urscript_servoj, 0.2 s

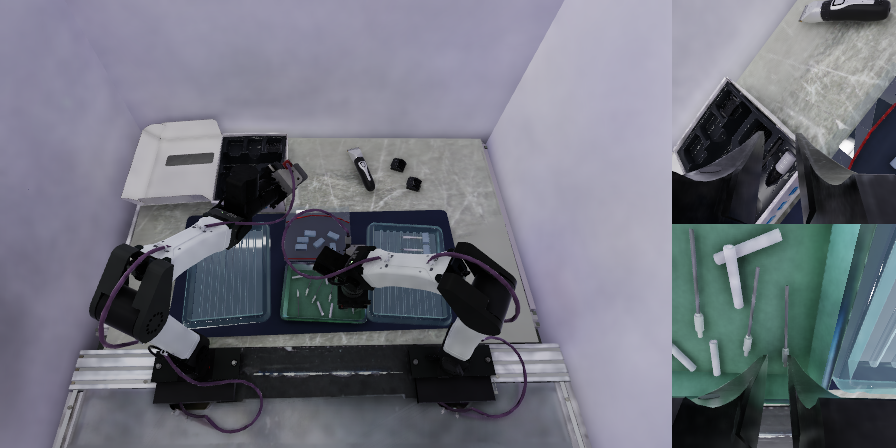R joints 58 97 54 -42 10 60, 142 -67 26, 21 -1 -98, -2 -100 1, 17. L joints -26 88 51 20 10 35, 424 105 196, 79 -54 -29, -61 -61 -51, 26. Camera -177 2 965, 52 -3 -86, -2 -100 3
servoj([1.0205, 1.6889, 0.9440, -0.7351, 0.1780, 1.0428]) # right
rq_move(203) # right
servoj([-0.4491, 1.5426, 0.8923, 0.3478, 0.1745, 0.6118]) # left
rq_move(177) # left

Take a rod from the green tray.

servoj([1.0197, 1.6879, 0.9061, -0.7075, 0.1768, 1.0497]) # right
rq_move(176) # left
